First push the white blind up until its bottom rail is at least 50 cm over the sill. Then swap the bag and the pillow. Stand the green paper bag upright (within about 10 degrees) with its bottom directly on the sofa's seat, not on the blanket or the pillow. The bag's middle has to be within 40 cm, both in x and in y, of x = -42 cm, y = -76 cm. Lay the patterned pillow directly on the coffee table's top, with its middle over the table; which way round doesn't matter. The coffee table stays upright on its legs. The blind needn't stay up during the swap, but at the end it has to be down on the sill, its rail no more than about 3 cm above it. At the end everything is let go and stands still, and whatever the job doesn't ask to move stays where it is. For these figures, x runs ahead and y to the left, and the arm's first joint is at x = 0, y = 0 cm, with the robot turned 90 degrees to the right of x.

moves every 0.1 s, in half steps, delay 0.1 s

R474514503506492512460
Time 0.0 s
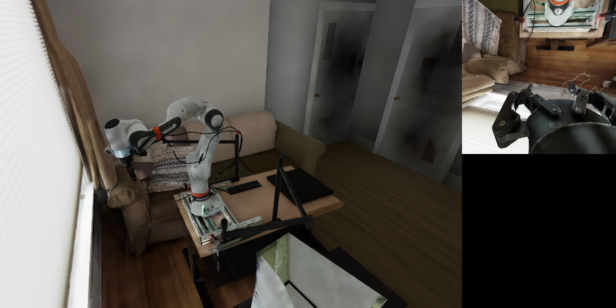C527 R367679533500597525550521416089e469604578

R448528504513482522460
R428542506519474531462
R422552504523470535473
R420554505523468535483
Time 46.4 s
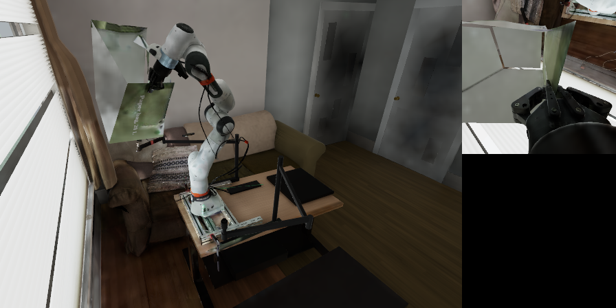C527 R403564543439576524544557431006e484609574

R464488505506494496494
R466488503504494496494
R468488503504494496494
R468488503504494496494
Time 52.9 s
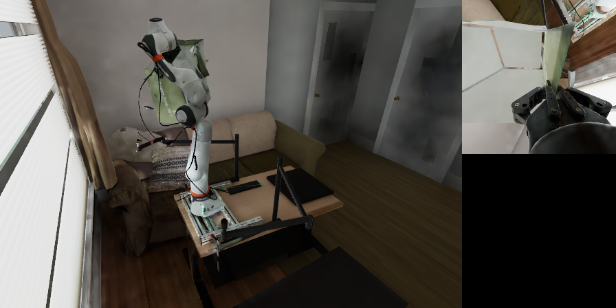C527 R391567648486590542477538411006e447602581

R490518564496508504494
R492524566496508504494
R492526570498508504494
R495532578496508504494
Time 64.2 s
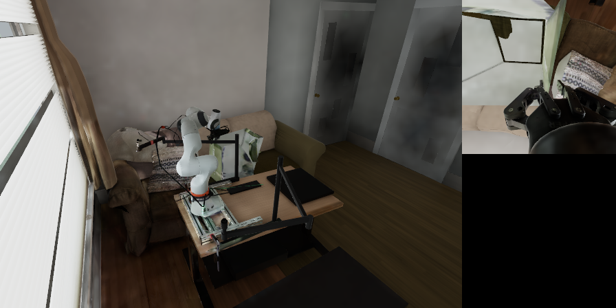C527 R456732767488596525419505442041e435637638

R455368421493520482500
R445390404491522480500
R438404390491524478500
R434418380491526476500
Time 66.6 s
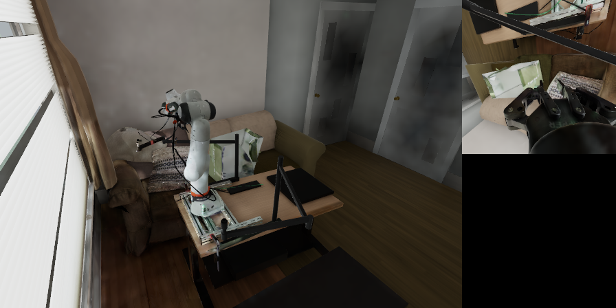C527 R419679703534593516414538467041e453604589

R466484435512500496500
R470490431514498498500
R474496427516498497500
R473498415518496495500
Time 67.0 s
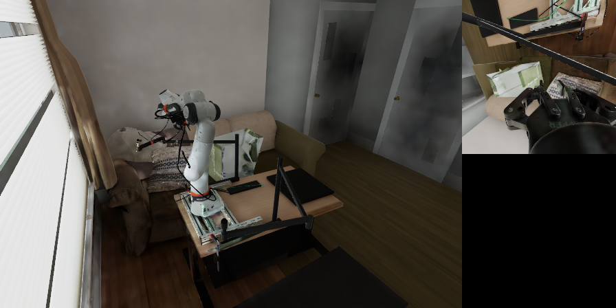C527 R414676693538591519415542468041e461604585

R478502431516496497500
R484512428518496499500
R490522426520494499500
R493530416524492499500
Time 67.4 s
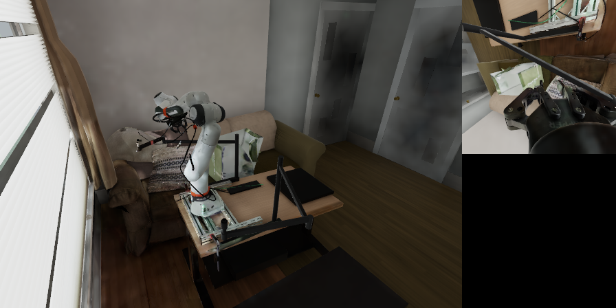C527 R411676682539588525417546468041e469605581

R494526434520492501500
R498538434520492503500
R502548436522490505500
R504558432524488505500
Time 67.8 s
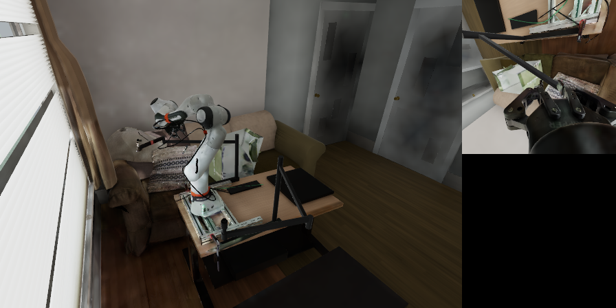C527 R410680671540585534419550468041e478607577

R498550446520488505500
R492558448520486509500
R488566452520486509500
R486576448522484509500
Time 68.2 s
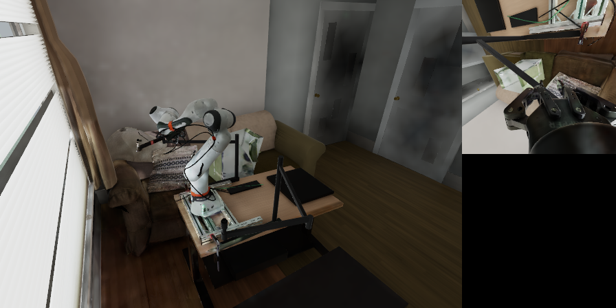C527 R411687662539582542422554469041e486610573

R487564458518486509500
R481568459516486509500
R475570461514486508500
R469580457514484508500
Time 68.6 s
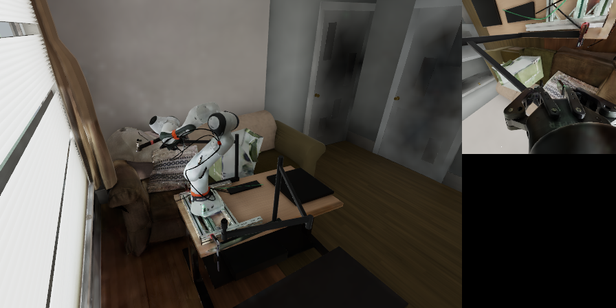C527 R411696655536579550423556468040e491613571

R471564467512488506500
R461568467510488504500
R451570470510488502500
R441580468510488500500
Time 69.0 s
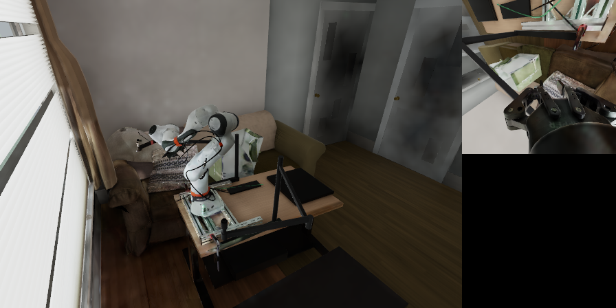C527 R409705649534576555425557467040e491613571

R447568476508490500500e435468538
R443572478506490498500e409460541
R435576482506492496500
R429586480506492496500
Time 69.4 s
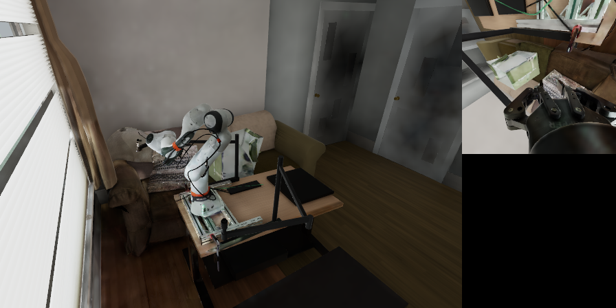C527 R404714645533574559427560466040e483609574

R440572488506494496500
R436572494508494496500
R428574498508494496500
R420582499508494496500
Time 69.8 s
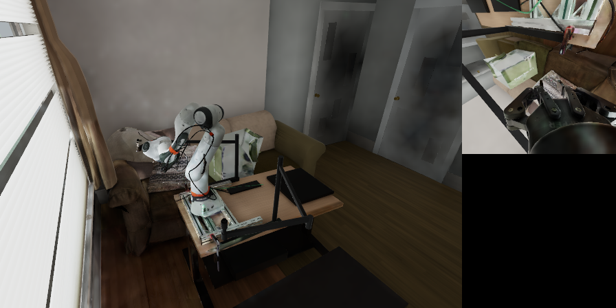C527 R399724642534571562430563465040e469604577

R430568500508496496500
R430574504510496494500
R428582506512496494500
R422592508514494496500
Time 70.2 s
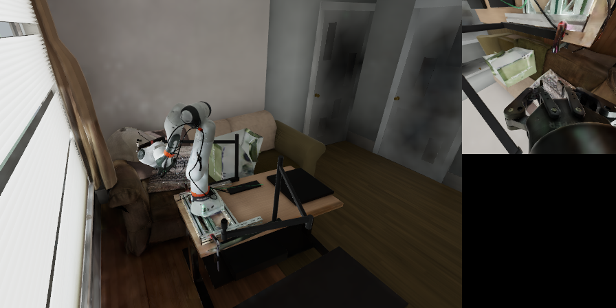C527 R392732642535568564433566467040e450602579

R434578506512494496500
R436584510514494496500
R434590514514494496500
R430598516516494495500
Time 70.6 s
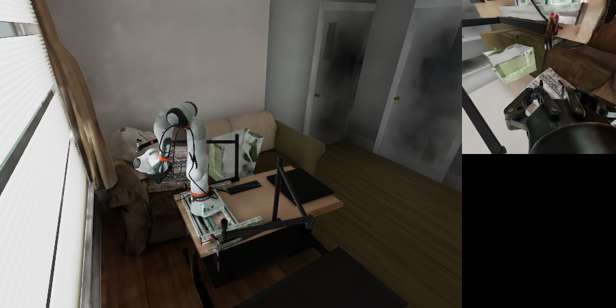C527 R386742642537563569436571470040e431605580

R442584514514496496500
R443590518516496493500
R443594522516494491500
R441600528520492491500
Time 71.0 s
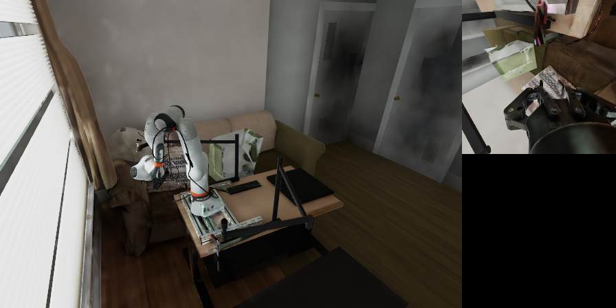C527 R380752644539556573440575474040e413612580

R451584524516494493500
R453588530518494491500
R453588536518492487500
R451592544520492485500
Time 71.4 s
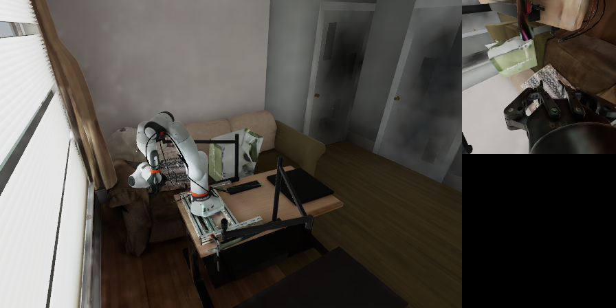C527 R375762647540550577444580478040e397622579

R461578535518492489500
R463582539518492489500
R463584545518490487500
R462588553518490485500
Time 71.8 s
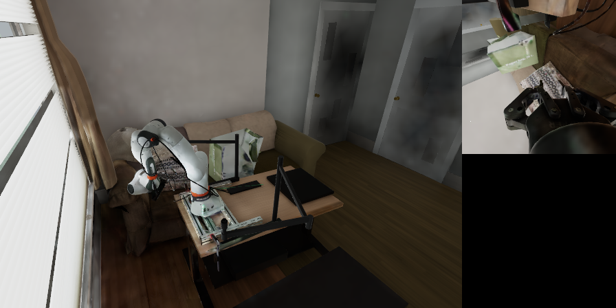C527 R371772652541542581450585481040e386634579

R467574545514492490500
R472576553512492488500
R474578561512490488500
R474584571510490486500
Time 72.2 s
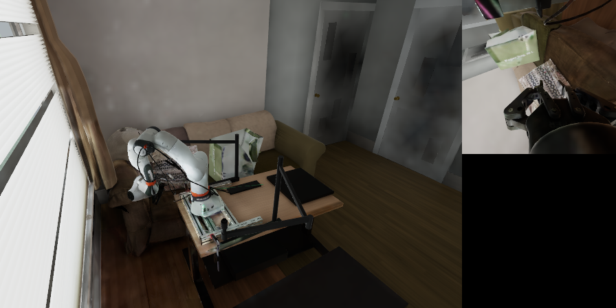C527 R368782658542535584456588485040e378647580

R480570561508490488500
R482572565506490486500
R482574569506488486500
R482578577504488486500
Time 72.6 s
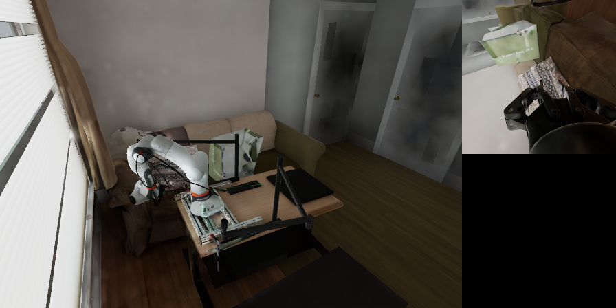C527 R366790666541530586461591486040e373658582

R484568563504490488500
R488572566500490490500e485588517
R490574570498488490500
R491582578496486490500
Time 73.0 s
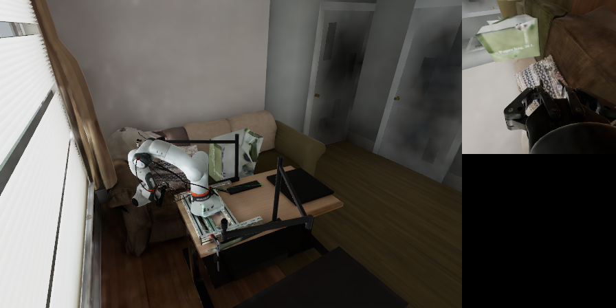C527 R366797674541527587467593487040e371669586

R490572562496486492500
R496576566492486492500
R498578570490486492500
R501582580486486492500
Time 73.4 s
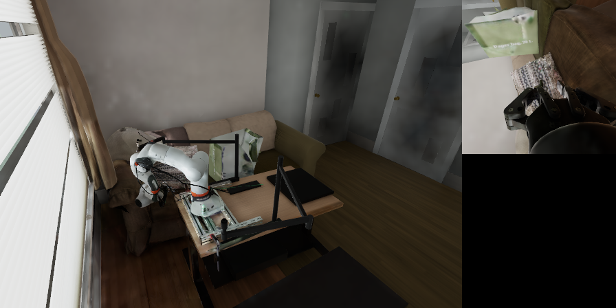C527 R366804683539526588471595485040e370677589

R500570564488488494500
R504572568486488494500
R508574568484486495500
R512580576480486495500
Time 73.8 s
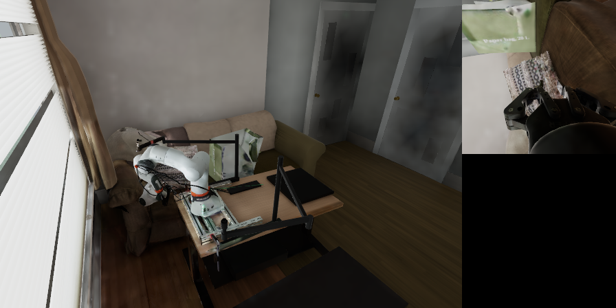C527 R368811693537529588474595480040e372684595

R510568560482488497500
R518568561480488497500
R522570563476486497500
R524570565474486497500
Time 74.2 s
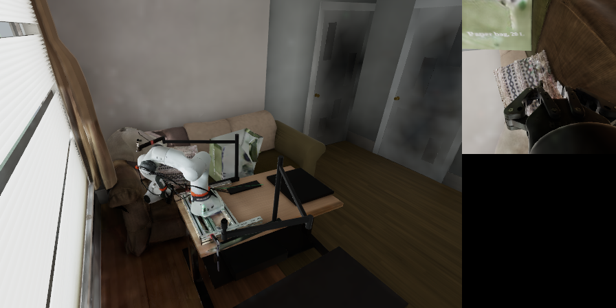C527 R371818702535535587477593472040e374688602

R522564555478486497500
R524558547478488499500
R519554535478488499500e528522549
R517550527478488499500e527518545
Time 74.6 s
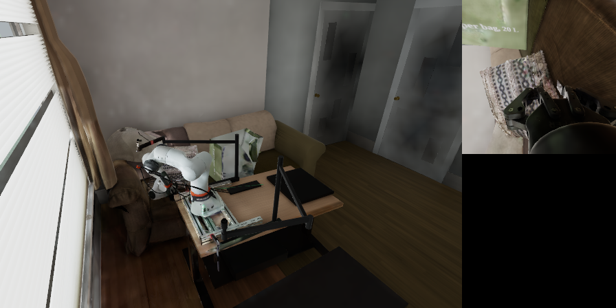C527 R376824712533543584479590462040e378690611

R515546522480490499500
R513544516480492499500
R508542508482492501500
R506542504484492501500
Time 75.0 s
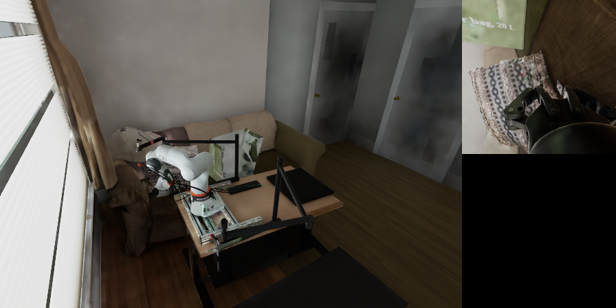C527 R379825716532547582480588457040e381691615

R506540502486490500500
R506540504486490498500
R506540504486492498500e521516527
R504538502488492500500e517516523
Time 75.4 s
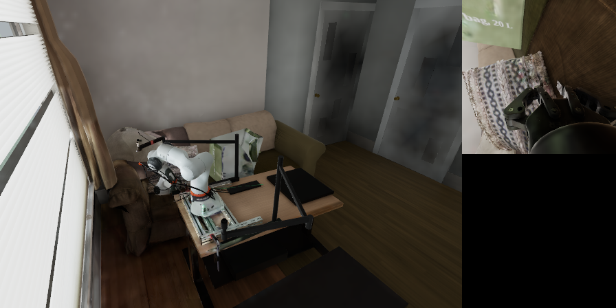C527 R380827718531550581480586454040e382691618

R502536496488494500500
R500532492490494500500
R496532488490494500500
R494530486492492500500
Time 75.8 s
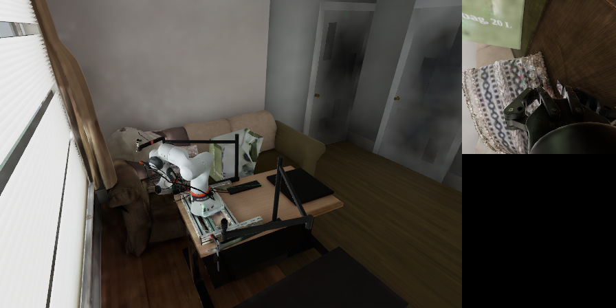C527 R381828720531551580481586452040e384691620

R496530486492494500500
R500526490494494500500
R502520496
R502512500
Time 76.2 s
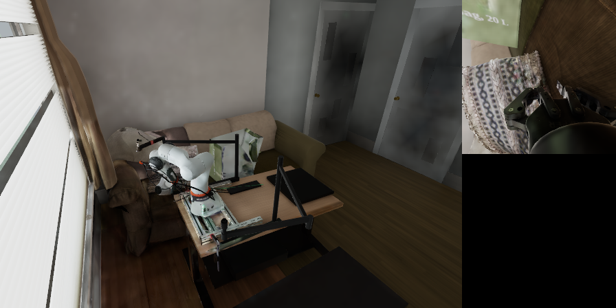C527 R381830718529554579482584449040e384692620

R500504502
hold
R498496502
R498496500
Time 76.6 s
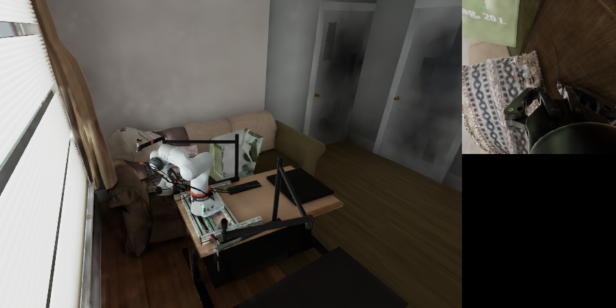C527 R381832718528554579483584448040e384693621

hold
hold
hold
hold
hold
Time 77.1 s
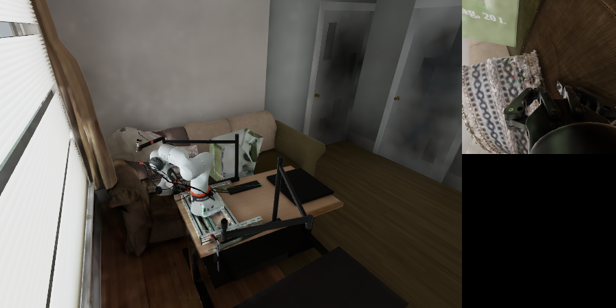C527 R381832718528554579482584449040e384693621

hold
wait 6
R505510516502508500468
R509524532502516498468
R516526552504516498471
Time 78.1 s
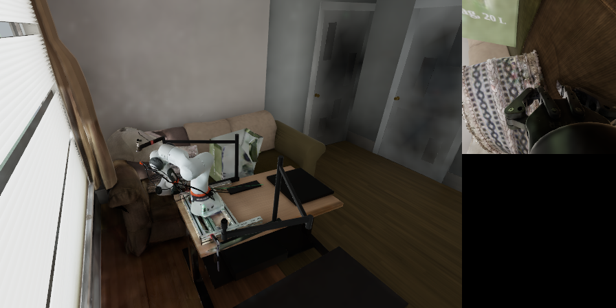C527 R381832718529554579481584449033e385694621

R520528567502512496481
R530526571502508498492
R538520571500506498500
R546516567e552532546
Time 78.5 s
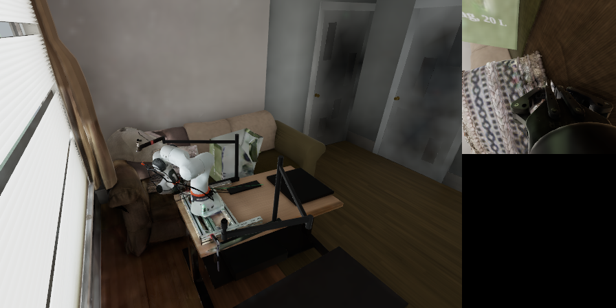C527 R385833727533553578478585452009e389698625

R548514560500500496500e547526543
R548512556
R546514553
R542514553498498500500
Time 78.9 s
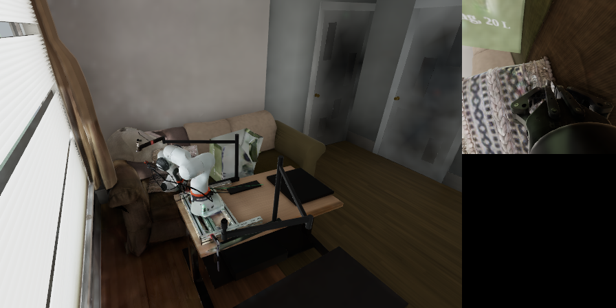C527 R392833735534552578480585452009e394700630

R544512559500496500500
R546510567
R546510573e561534538
R547508579502496500500e567538542
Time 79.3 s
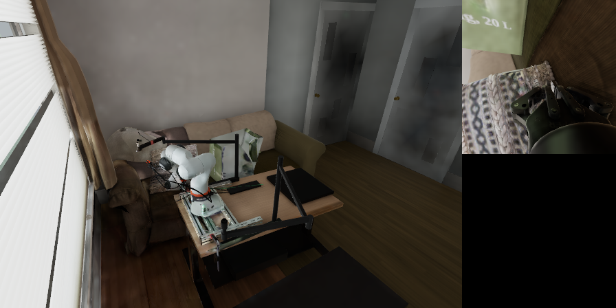C527 R398833740533553578480585451009e398701633

R553506588
R549504582
R547500589506498498500
R543500589506498498500
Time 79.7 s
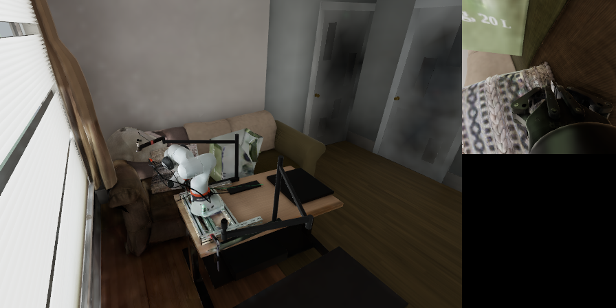C527 R401834744531554578480584450009e402702636

R500500500500500500500
hold
R500498498
hold
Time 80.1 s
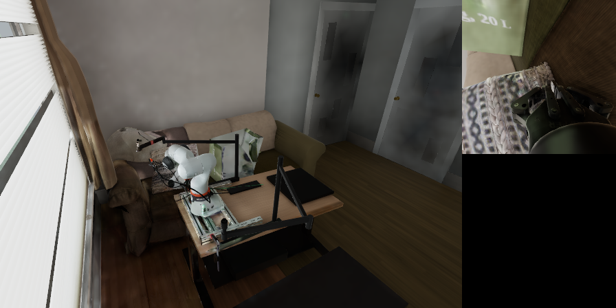C527 R402834745531554578480584450009e402702637

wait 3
R502492504504500498500
R506486510508498498500
R508482514512498496500
R511478518514498494500
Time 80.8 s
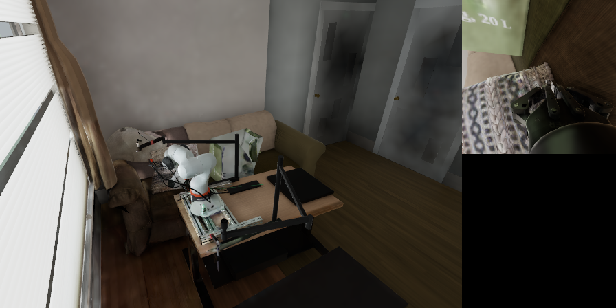C527 R402834744531554578480584450009e402702636

R513474524516498493500
R515472532518498493500e508500506
R515468536520498493500e512500510
R513468538518500493500
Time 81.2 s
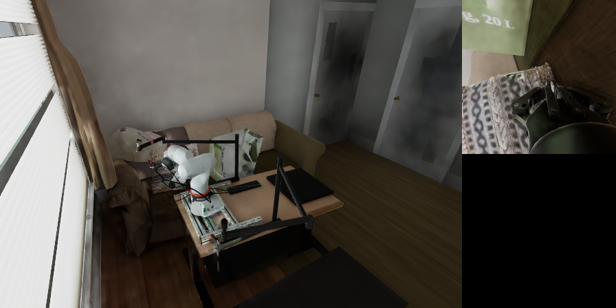C527 R403833745530550581483586453009e401702636

R511468538516502495500
R511468540516502495500
R509468542516500495500
R507470542516500495500
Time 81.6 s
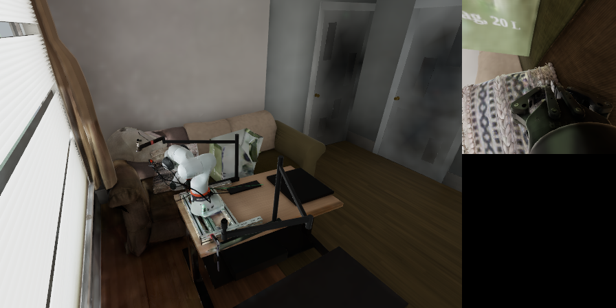C527 R406831748531545584486589457009e402703636

R507472546516498497500
R506474548516498497500e529510517
R506474552516498497500e531512519
R504476550516498497500
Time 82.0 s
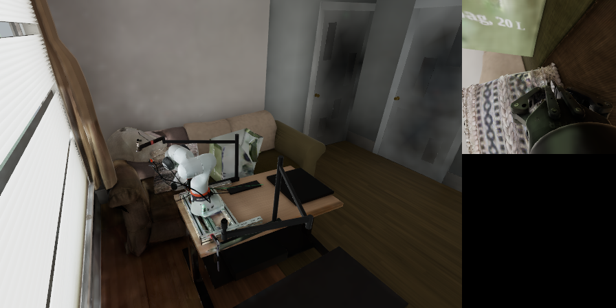C527 R407829749531542585488591460009e403703637

R504474554514500498500
R506472558516498497500
R504472562516498497500
R502474558516498497500e537520519
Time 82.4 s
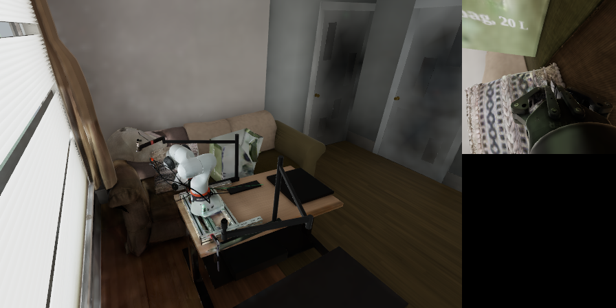C527 R409828752530540587489592462009e404703638

R500476558514498498500e539522519
R498476558516498499500
R500474564514498500500
R500474566514496498500
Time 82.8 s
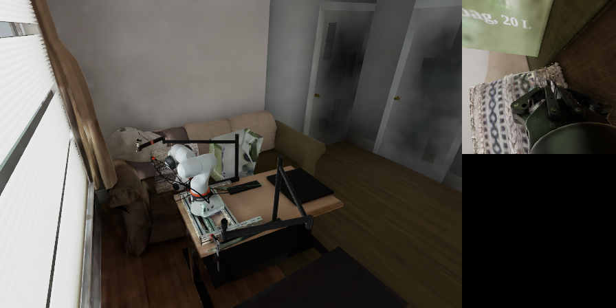C527 R410827754530537588490593464009e407704639

R496474566514496498500
R490472562514496498500
R484472561514496498500
R482470561514494498500e538528513
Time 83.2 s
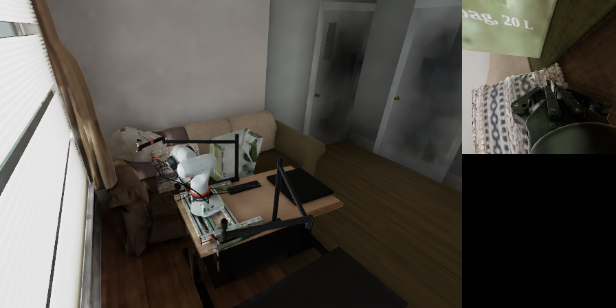C527 R412827758530536589489593466009e410706641

R482470561514494496500e540528513
R482470559514494498500
R480470557512496498500
R480468555512496498500
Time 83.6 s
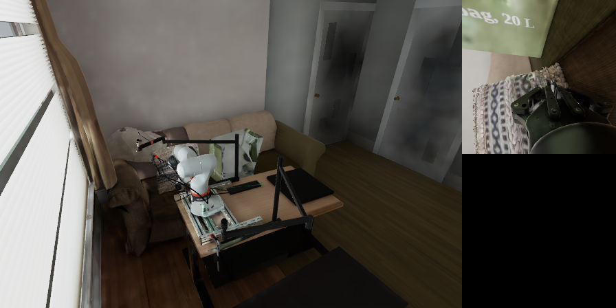C527 R413827759529534589491594467009e411706641

R480468553512496498500
R480468553512496498500
R480468553512496498500
R480468553512496498500
R480468553512496498500
R481476527512496498500
R482480505512496498500
R484484487512496500500
